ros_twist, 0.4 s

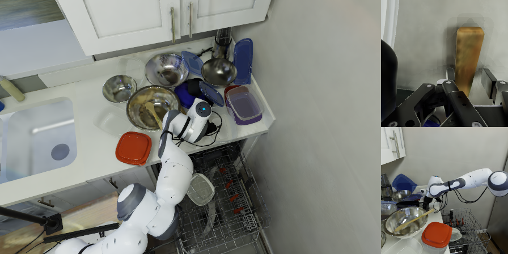R 610 512 17, -3 36 -93, -100 -8 0, 40. Camera 360 -75 1187, 19 42 -89, 92 -38 1

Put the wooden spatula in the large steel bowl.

twist: {linear: {x: 0.000, y: 0.001, z: -0.001}, angular: {x: 0.00, y: 0.00, z: 0.00}}
gripper: {position: 0.040}
